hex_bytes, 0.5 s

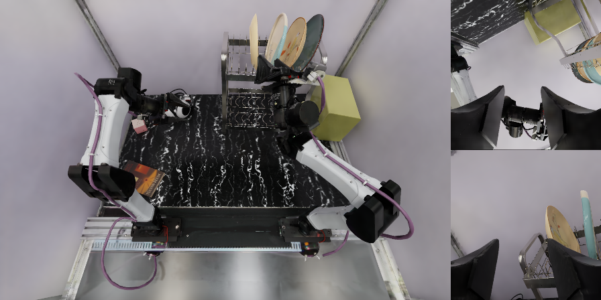R 125 339 496, -8 -55 83, 85 40 35, 60. L -153 510 451, 69 67 26, 9 -43 90, 47. Camera 853, -1 86 51, 100 1 0

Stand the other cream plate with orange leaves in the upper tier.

8147FC7FD7F97FF8084C1800800800800800800785
